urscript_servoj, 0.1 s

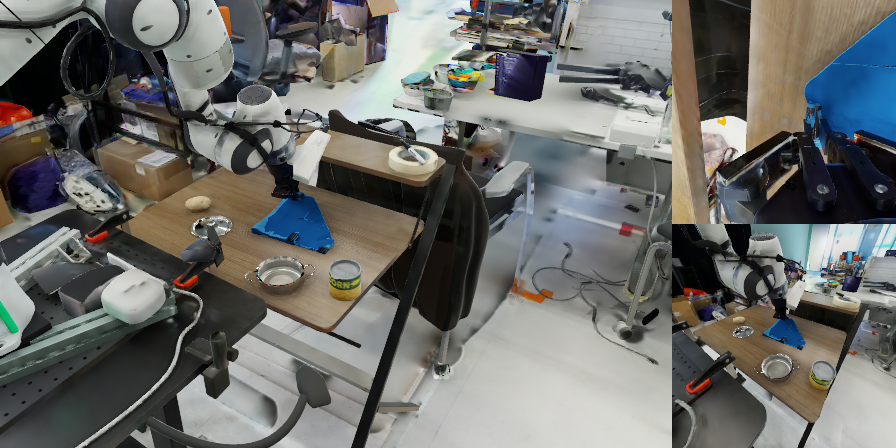R joints -16 57 13 -103 -8 184 -107, 712 -19 37, 43 10 -90, -87 -22 -44, 8. Camera -174 -803 705, 68 50 -54, 59 -81 0
servoj([-0.2828, 0.9906, 0.2234, -1.8026, -0.1383, 3.2096, -1.8755])
rq_move(230)

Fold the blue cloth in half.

servoj([-0.2839, 0.9907, 0.2240, -1.8018, -0.1386, 3.2096, -1.8727])
rq_move(255)
